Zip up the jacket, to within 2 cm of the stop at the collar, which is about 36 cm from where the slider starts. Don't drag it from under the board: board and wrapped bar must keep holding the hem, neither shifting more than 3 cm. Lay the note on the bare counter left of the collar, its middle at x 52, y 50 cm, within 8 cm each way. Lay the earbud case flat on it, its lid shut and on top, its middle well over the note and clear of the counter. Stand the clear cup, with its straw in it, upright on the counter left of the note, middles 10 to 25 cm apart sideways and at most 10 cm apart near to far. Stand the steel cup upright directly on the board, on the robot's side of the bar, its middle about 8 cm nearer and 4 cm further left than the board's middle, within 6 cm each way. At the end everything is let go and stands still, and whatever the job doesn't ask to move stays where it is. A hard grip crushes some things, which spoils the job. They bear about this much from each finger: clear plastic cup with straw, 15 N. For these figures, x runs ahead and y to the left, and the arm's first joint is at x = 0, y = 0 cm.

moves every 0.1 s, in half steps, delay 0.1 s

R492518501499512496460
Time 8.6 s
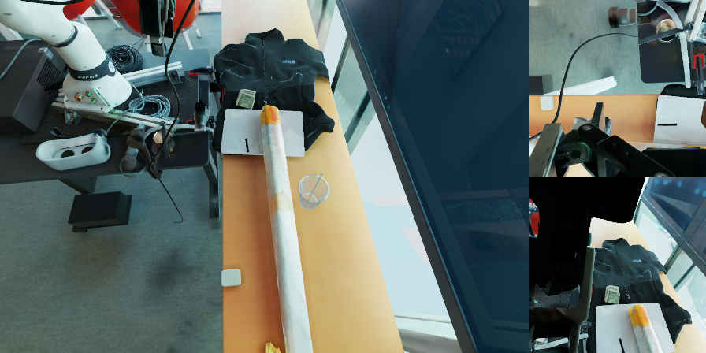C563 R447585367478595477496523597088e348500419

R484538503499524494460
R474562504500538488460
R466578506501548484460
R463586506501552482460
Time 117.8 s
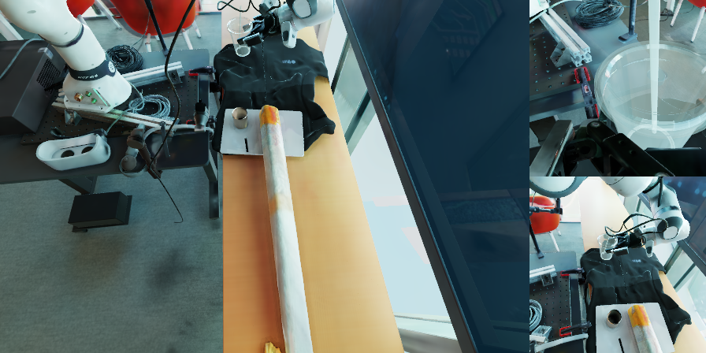C563 R476647477413543523526501597078e439558436

R494496607502536502500
R496496608502538502500
R497494606500538502500
R501494605501538504500
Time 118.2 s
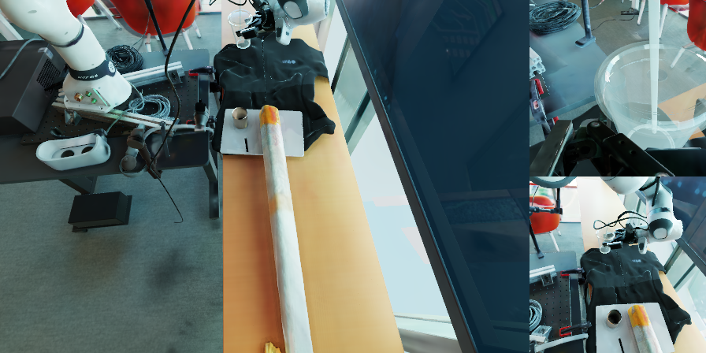C563 R476649492418543538542500591078e437555438

R503494605501538504500
R505494605503536504500
R509496604503536504500
R512496606503538504500
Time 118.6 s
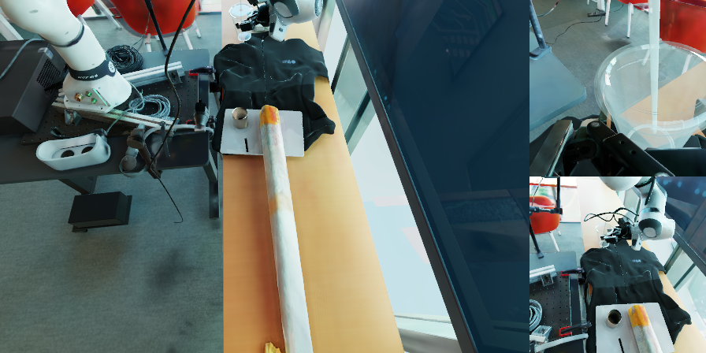C563 R476651506426543551556500583078e436552440

R515496603501538504500
R515496603501538504500
R517496603501538504500
R519496600503538504500
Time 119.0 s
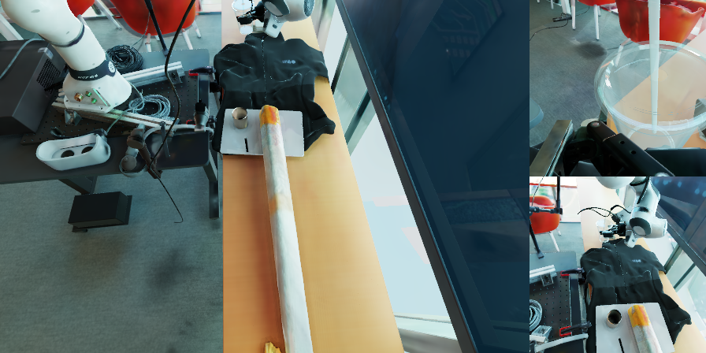C563 R478653521435543563570500572078e434550442

R519496602503538504500
R521496602503538504500
R521494600503536504500
R523494600503536504500
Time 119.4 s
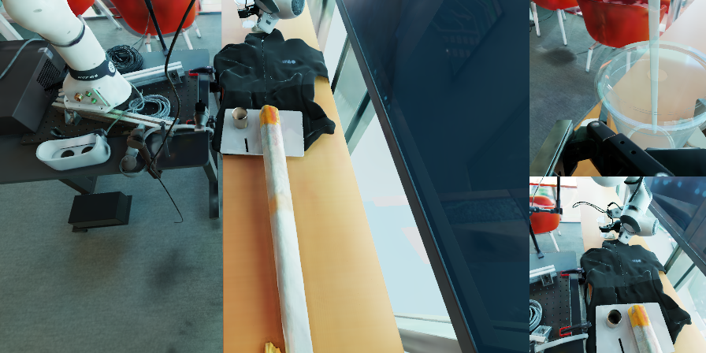C563 R480655535447543573581500559078e433549446

R523494602503538504500
R525496599503536504500
R525496599503536504500
R527498601503536504500
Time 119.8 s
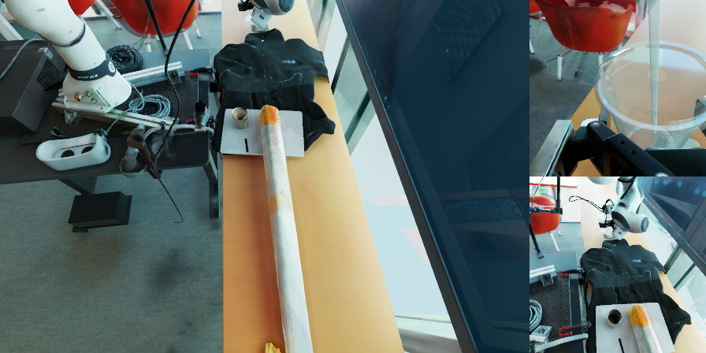C563 R483657549460544581590499544078e431549450

R529500601503536506500
R529502603503536506500
R532506604505536505500
R534508606505536505500
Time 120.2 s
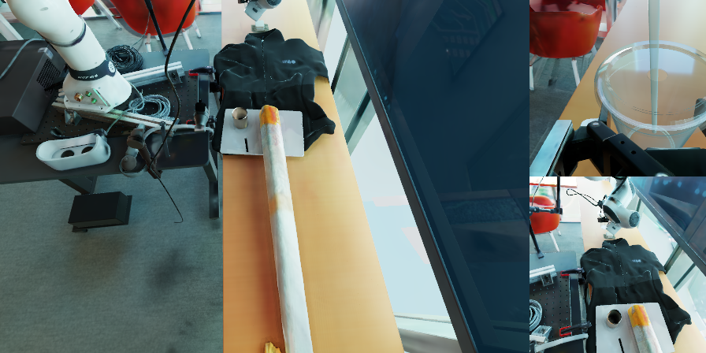C563 R484658563474545585596499530078e429549455

R539514609507534505500
R545520610507532505500
R549524609509530505500
R552536605509524505500
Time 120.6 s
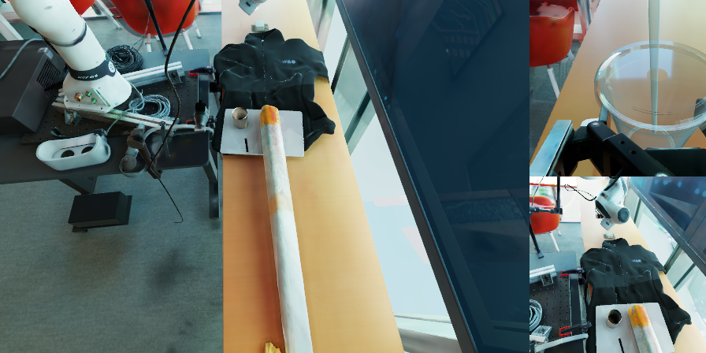C563 R485660576486546588599498516078e427553461

R553542597509518507500
R553546584509516507500
R553544572509514505500
R547532553509510505500
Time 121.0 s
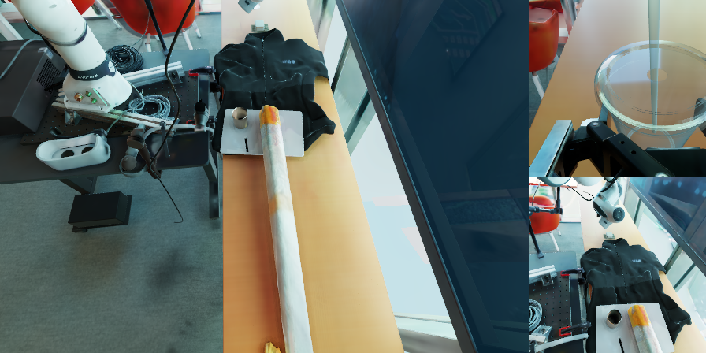C563 R487665587492546588600499510078e426562467

R543530541509508503500
R540528532507506503500
R535528529507506503500
R531526525505504503500
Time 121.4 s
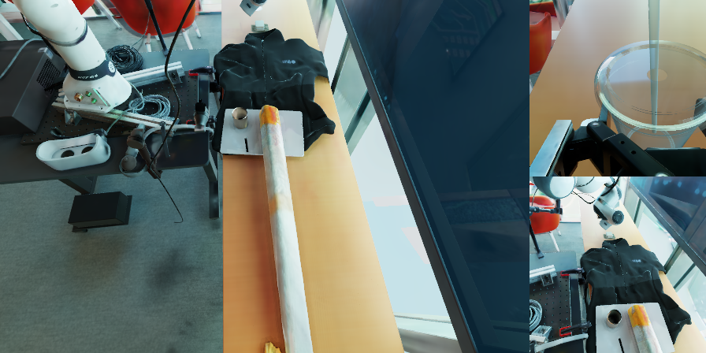C563 R490669591493544589600499508078e426570469

R526520522505504503500
R524520520505504503500
R521520517505504503500
R521522515505504503500
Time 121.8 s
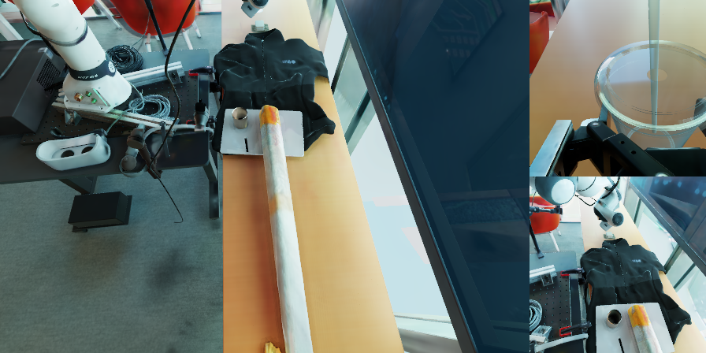C563 R491672593494544590600499507078e426574470

R520522513
R520518513
R520512511
R518508511
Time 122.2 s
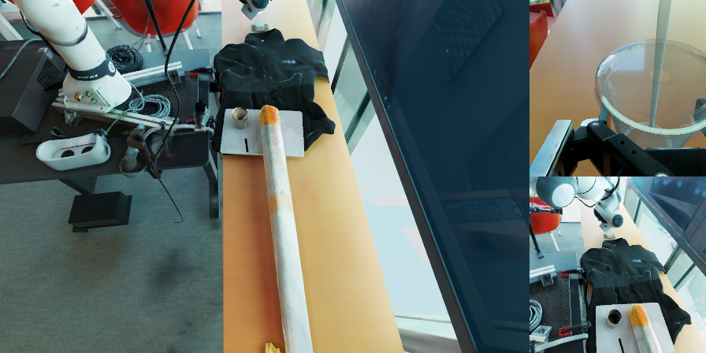C563 R491674593494544590600499507078e425577471

R518504511
R518504511
R518504509
R518504509
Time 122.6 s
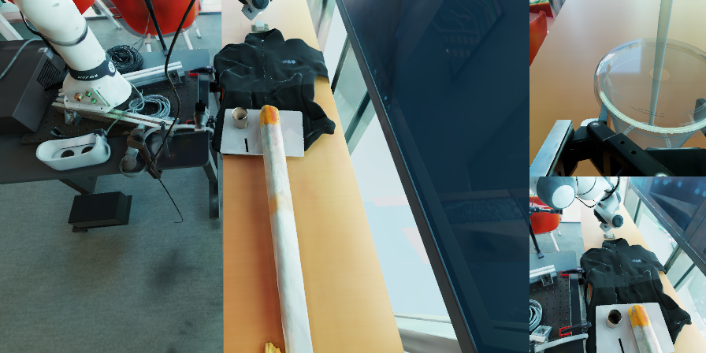C563 R491675593494544590600500506078e425578471

R516498510
R513490508
R511484506
R507486503
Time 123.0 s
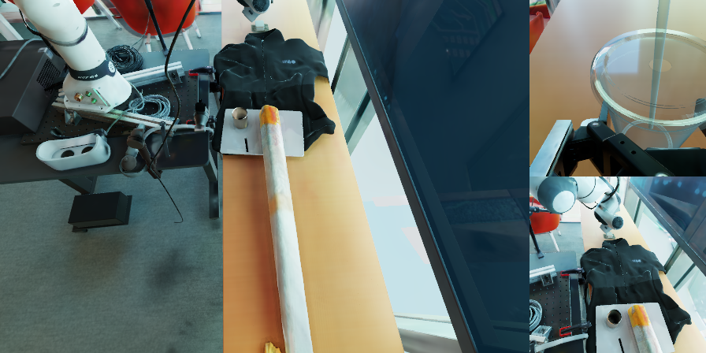C563 R493677594495543590600501505078e425581472

R502490500
R498496498
R495500497
R495502497
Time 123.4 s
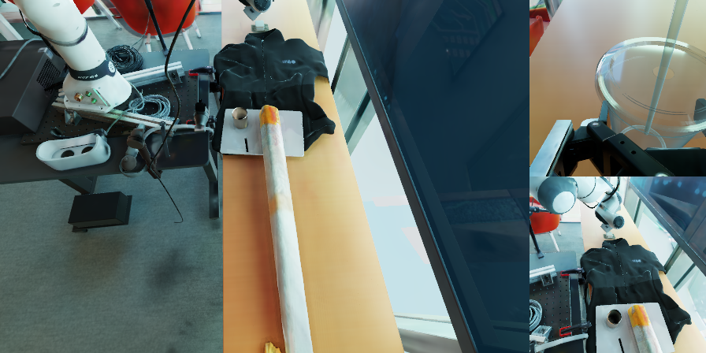C563 R494675595495542591600500505078e425582472

R495502497
R495502497
R495502497
R495502497
R495502497
R497500496
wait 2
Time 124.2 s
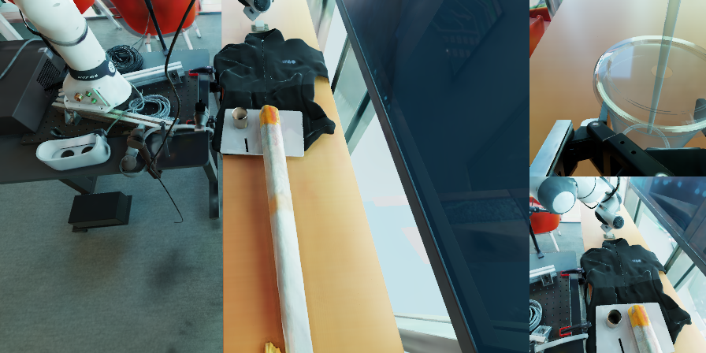C563 R494675594495542591600501505078e425582472

hold
hold
R500496498500500500510
R500496498500500500510
R500496498500500500508
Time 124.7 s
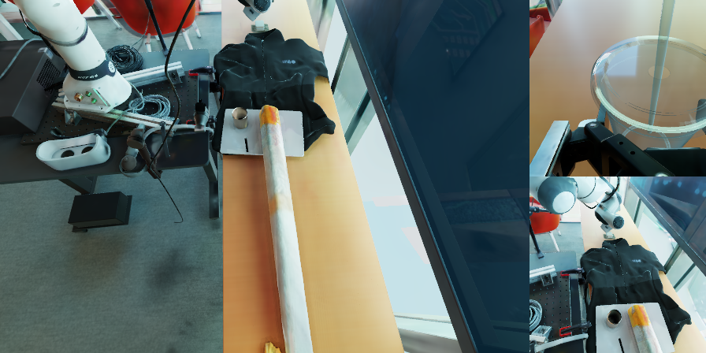C563 R493675594495542591600501506085e425582472

hold
hold
hold
hold
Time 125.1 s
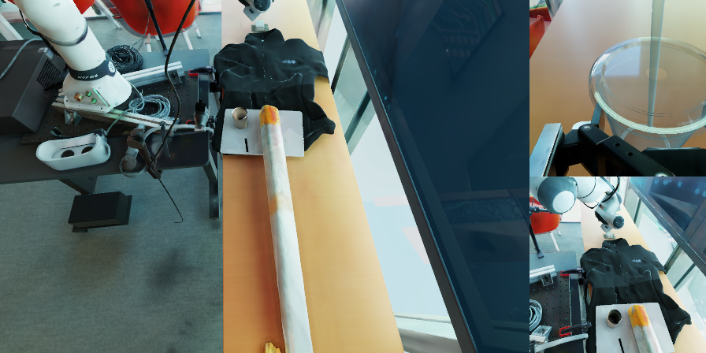C563 R493675594495542590600501506088e425581472

hold
hold
hold
hold
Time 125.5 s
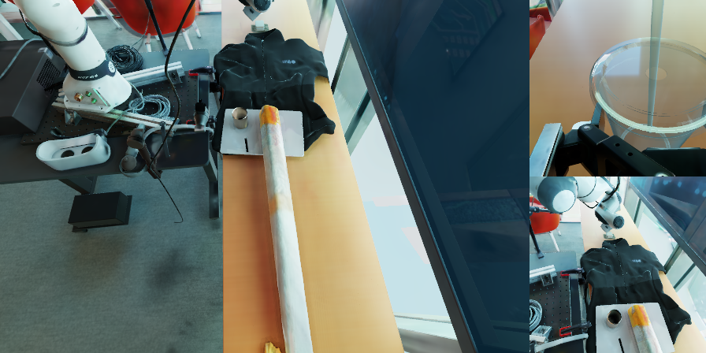C563 R493675594495542590600501506088e425580471

hold
R502500486
R503502469
R504502453
R505498442
R502494441
R500490441
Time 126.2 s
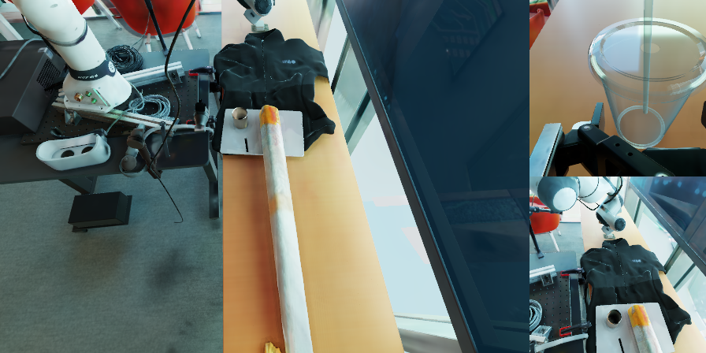C563 R495677587495544590600500506088e427577468

R496476440
R496464440
R494442442
R495422446
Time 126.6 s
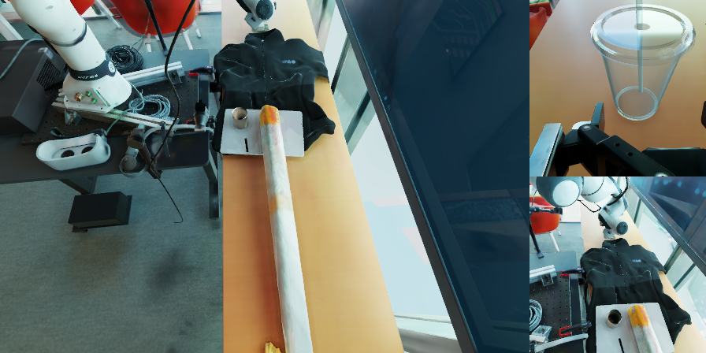C563 R496675578495543590600500506088e430571463

R494414452
R493412457
R489436471
R489460484
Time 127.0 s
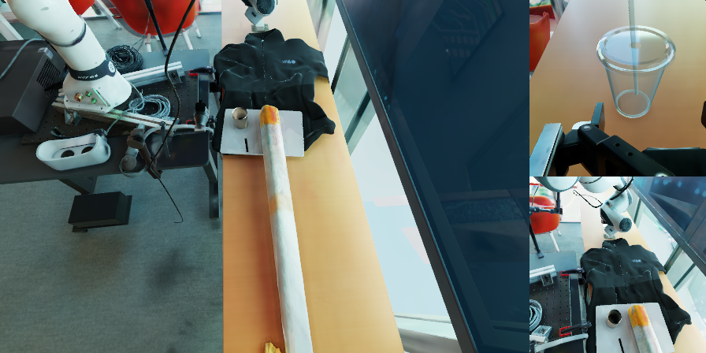C563 R496665570494543590600500506088e431560458

R489480496
R492492503
R497494509
R503494508
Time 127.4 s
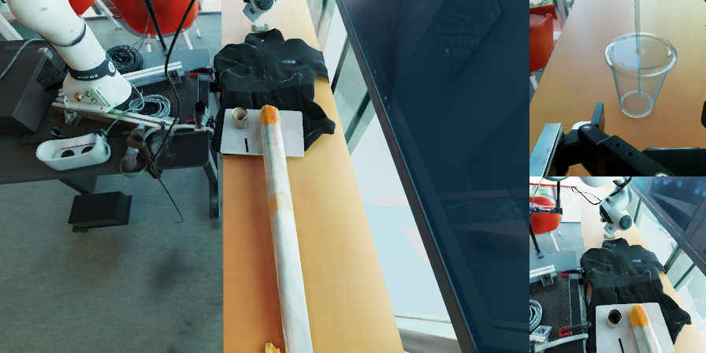C563 R495662568494544590600501506088e430555456

R507494507
R507494505
R507496503
R507496503
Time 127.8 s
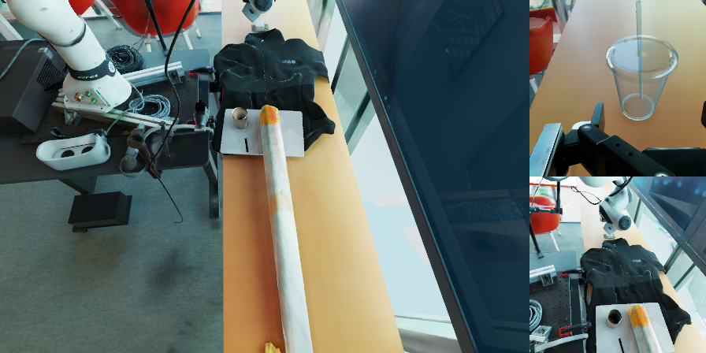C563 R494662569494543590600501506088e430554456

R507498503
R505498503
R505500503
R503500504
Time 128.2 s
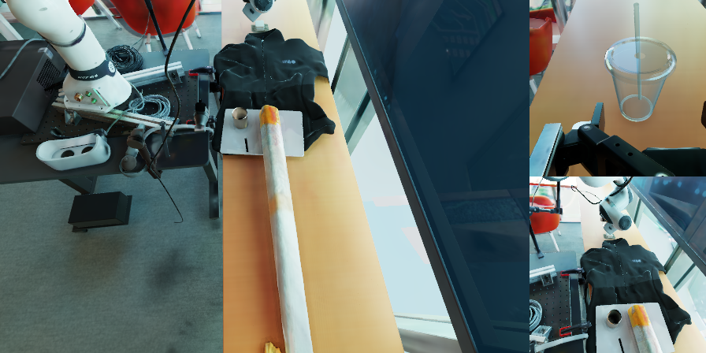C563 R495661569495542591600501506088e430554456

R503502504
R502502502
R500504502
R500504502
R500504502
R500504502
R500504502
R500504502
R500504502
R500504502
R500504502
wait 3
